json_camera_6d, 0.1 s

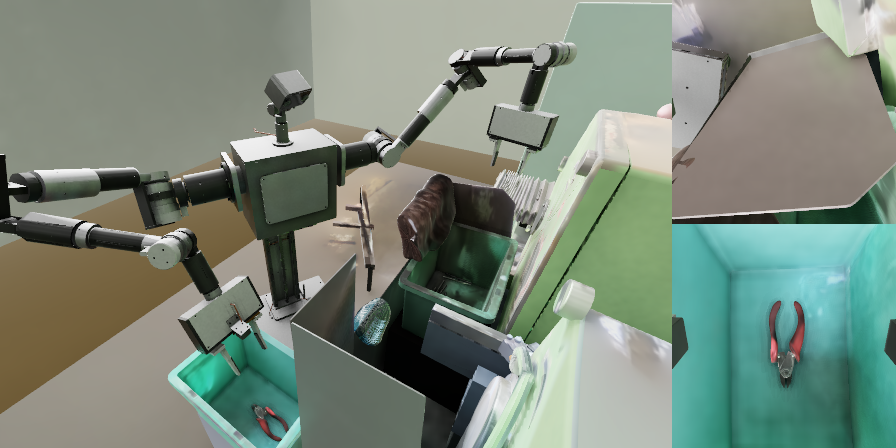R -191 293 723, 39 89 26, -60 45 -66, 69. L 502 -170 959, -2 83 56, 65 43 -62, 74. Base. Head 24 39. Camera 930, 0 -83 -56
{"right": {"position": [-0.191, 0.293, 0.723], "rotation": [0.703, -0.102, -0.703, -0.596, 0.454, -0.662], "gripper": 0.069}, "left": {"position": [0.502, -0.170, 0.959], "rotation": [0.756, -0.353, 0.551, 0.654, 0.434, -0.620], "gripper": 0.074}, "base": [0.000, 0.000, 0.000], "head": [0.419, 0.680]}

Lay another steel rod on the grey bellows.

{"right": {"position": [-0.191, 0.293, 0.723], "rotation": [0.704, -0.102, -0.703, -0.596, 0.454, -0.662], "gripper": 0.070}, "left": {"position": [0.469, -0.143, 0.919], "rotation": [0.820, -0.299, 0.488, 0.571, 0.475, -0.669], "gripper": 0.082}, "base": [0.000, 0.000, 0.000], "head": [0.419, 0.680]}
